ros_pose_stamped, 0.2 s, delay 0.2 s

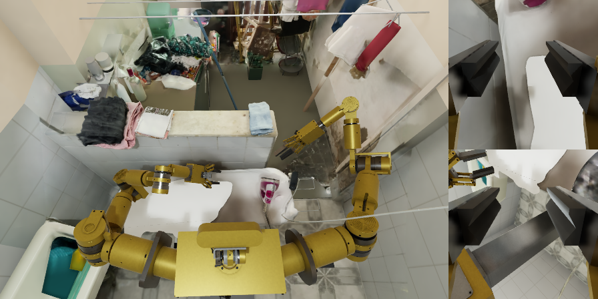R 425 -264 411, -30 71 -64, 3 -66 -75, 44. L 369 38 293, 23 -55 -80, -92 15 -36, 46. Camera -116 15 1458, 48 -1 -87, -3 -100 0
right_pose: {position: {x: 0.4251, y: -0.2642, z: 0.4107}, orientation: {x: -0.901, y: -0.075, z: 0.132, w: 0.406}}
right_gripper: {position: 0.0441}
left_pose: {position: {x: 0.3688, y: 0.0379, z: 0.2927}, orientation: {x: 0.580, y: -0.752, z: 0.301, w: 0.082}}
left_gripper: {position: 0.0461}

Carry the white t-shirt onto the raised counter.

right_pose: {position: {x: 0.4252, y: -0.2629, z: 0.4126}, orientation: {x: -0.901, y: -0.075, z: 0.131, w: 0.406}}
right_gripper: {position: 0.0458}
left_pose: {position: {x: 0.3739, y: 0.0515, z: 0.2782}, orientation: {x: 0.610, y: -0.734, z: 0.285, w: 0.091}}
left_gripper: {position: 0.0483}
